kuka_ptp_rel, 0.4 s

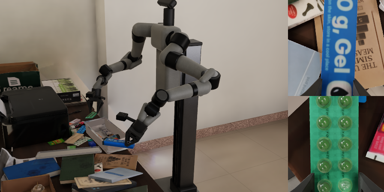R joints 0 44 -29 -125 -5 58 -39, 447 -106 68, 24 39 -89, 85 -53 0, 41. L joints 43 71 48 -118 29 35 -55, 402 435 127, 42 -32 -85, -60 -80 0, 27. Torso joints 697. Base. Camera 779 1714 832, -31 -89 -34, -94 33 0

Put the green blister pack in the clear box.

R: PTP_REL {A1 -14.37, A2 -1.57, A3 -14.24, A4 3.16, A5 -4.89, A6 -5.03, A7 -11.53}
R: GRIP(38.0)
L: GRIP(20.5)
SET_base({forward 0.0, left 0.0, turn_left -0.05})
